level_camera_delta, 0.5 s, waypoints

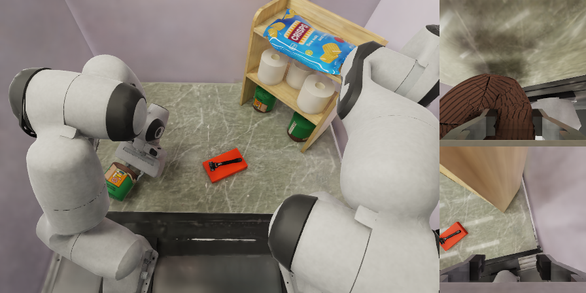R 443 557 429, -1 100 0, 97 1 -23, 60. L -314 863 379, -39 57 -72, 88 0 -48, 35. Camera 952, 2 86 51, 100 -3 0

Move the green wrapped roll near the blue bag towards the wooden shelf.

R500500500500500500499 L547497619500442500490
